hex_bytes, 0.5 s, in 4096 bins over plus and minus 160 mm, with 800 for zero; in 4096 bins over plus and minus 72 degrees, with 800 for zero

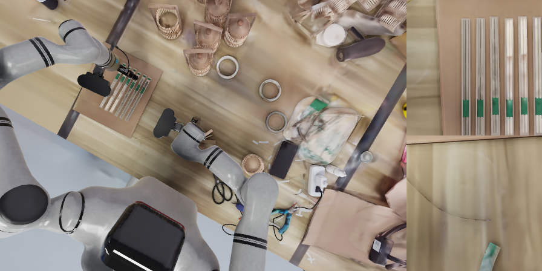R -55 886 -18, -6 100 7, 51 -3 86, 23. L -292 840 190, 0 100 0, -87 0 50, 65. Camera 961, 0 100 -6, 100 0 0

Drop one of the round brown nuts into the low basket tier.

5507F57898077FA7F9D6380080080080080080001A
